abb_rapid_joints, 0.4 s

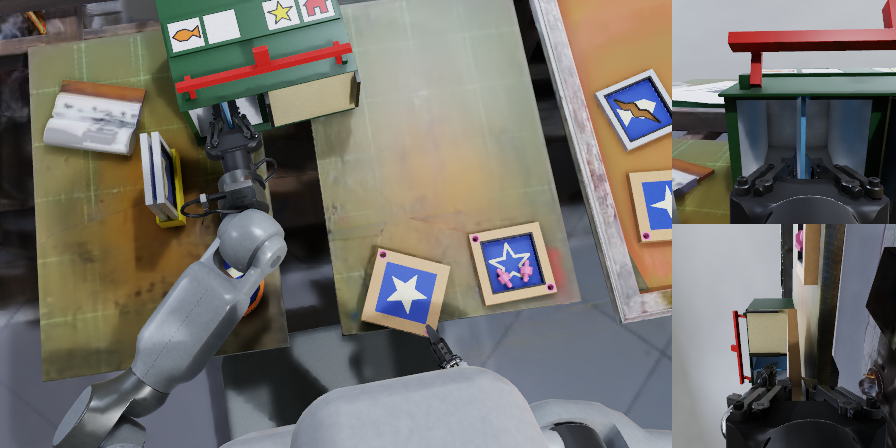R joints -101 24 -33 117 138 45 -74, 186 -161 24, 94 34 0, 0 0 -100, 14. L joints 40 -66 16 -101 -41 19 -54, 627 104 67, 97 8 -22, 8 -100 0, 15. Camera 112 5 1153, 24 -4 -97, -18 -98 0
T_ROB_R: MoveAbsJ [-100.6,23.9,-32.6,116.7,138.5,45.4,-73.7], vmax, fine, tool0;
T_ROB_R: g_MoveTo 13.9;
T_ROB_L: MoveAbsJ [39.6,-65.8,16.2,-101.4,-40.6,18.8,-54.4], vmax, fine, tool0;
T_ROB_L: g_MoveTo 15.4;

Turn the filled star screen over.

T_ROB_R: MoveAbsJ [-102.1,27.1,-29.7,113.5,136.9,43.3,-73.0], vmax, fine, tool0;
T_ROB_R: g_MoveTo 0.0;
T_ROB_L: g_MoveTo 15.7;
